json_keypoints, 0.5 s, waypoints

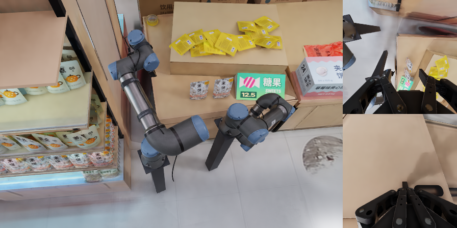R 153 -576 461, 78 -7 -62, 8 100 0, 0. L 352 112 1309, 4 -23 -97, 98 -19 9, 70. Camera -491 361 2463, 42 -18 -89, -39 -92 0
{"right": {"points": [59.4, -568.3, 535.5, 152.4, -586.2, 461.2, 154.1, -566.2, 461.2]}, "left": {"points": [347.2, 140.0, 1425.8, 395.8, 103.7, 1312.9, 308.1, 121.1, 1305.2]}}

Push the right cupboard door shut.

{"right": {"points": [68.1, -568.1, 534.4, 161.1, -586.3, 460.1, 162.8, -566.4, 460.1]}, "left": {"points": [347.2, 139.9, 1425.8, 395.7, 103.5, 1313.0, 308.0, 120.9, 1305.3]}}
